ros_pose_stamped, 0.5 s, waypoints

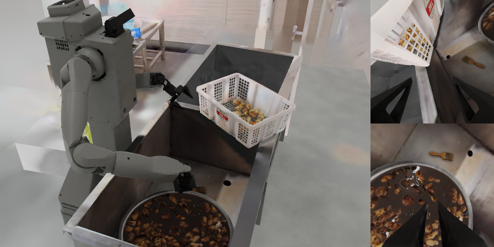R 530 -238 -133, -14 40 -91, 86 51 9, 22. L 371 251 57, 81 2 -59, -31 -84 -45, 89. Camera 968 -1457 1149, -28 78 -56, 94 34 0
right_pose: {position: {x: 0.5300, y: -0.2378, z: -0.1330}, orientation: {x: -0.475, y: -0.853, z: -0.142, w: 0.163}}
right_gripper: {position: 0.0221}
left_pose: {position: {x: 0.3705, y: 0.2511, z: 0.0568}, orientation: {x: -0.855, y: 0.251, z: -0.431, w: 0.138}}
left_gripper: {position: 0.0891}

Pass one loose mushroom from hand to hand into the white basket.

right_pose: {position: {x: 0.5544, y: -0.2516, z: -0.2125}, orientation: {x: -0.270, y: -0.963, z: -0.017, w: 0.018}}
right_gripper: {position: 0.0365}
left_pose: {position: {x: 0.3705, y: 0.2512, z: 0.0565}, orientation: {x: -0.856, y: 0.251, z: -0.431, w: 0.138}}
